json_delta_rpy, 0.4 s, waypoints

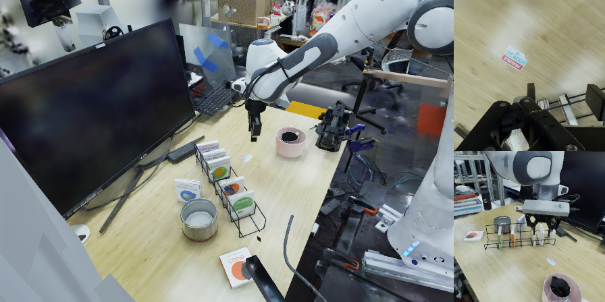R 585 -49 171, 2 0 -100, -62 79 -2, 55. Camera 189 731 798, 42 -65 -63, -84 -55 0

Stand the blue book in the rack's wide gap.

{"arm": {"position": {"x": 59.3, "y": 152.8, "z": -10.9}, "rotation": {"roll": -2.2, "pitch": 0.2, "yaw": -1.1}}}
